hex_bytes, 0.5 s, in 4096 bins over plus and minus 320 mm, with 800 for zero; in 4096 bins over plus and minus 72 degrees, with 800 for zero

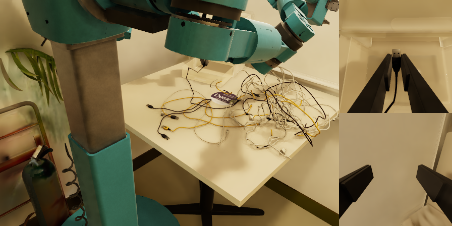R 603 249 1117, 73 43 54, -30 90 -30, 71. L 177 546 1357, 27 85 46, 86 1 -52, 14. Camera 616, 0 53 85, 100 0 0

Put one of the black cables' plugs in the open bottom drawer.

8008008008008008000077987F88A6803804804FFF
